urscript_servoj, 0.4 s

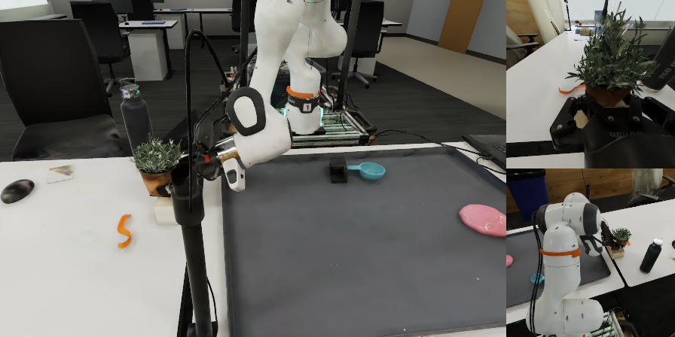R joints -16 34 -15 -117 -99 129 -29, 470 -472 76, -4 -93 -38, -100 4 0, 73. Camera 1132 -304 507, -85 8 -52, 9 100 0
servoj([-0.2790, 0.5950, -0.2665, -2.0339, -1.7210, 2.2582, -0.5146])
rq_move(42)

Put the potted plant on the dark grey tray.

servoj([-0.2706, 0.5370, -0.2656, -2.0716, -1.7156, 2.2489, -0.5427])
rq_move(156)
